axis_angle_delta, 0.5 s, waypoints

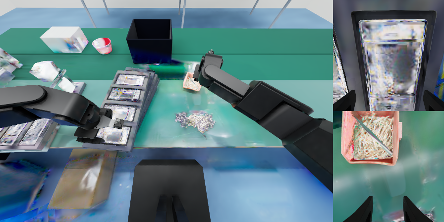R 636 -166 166, 39 -12 -91, -30 -95 -1, 34. L 353 261 179, 1 0 -100, -100 10 -1, 76. Base. Camera 217 23 573, 49 0 -87, 0 -100 0

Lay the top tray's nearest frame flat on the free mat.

right gripper: 3.4
left position: -0.4 -0.2 -2.9; rotation: 0.00 1.00 0.00 1.0; gripper: 7.6
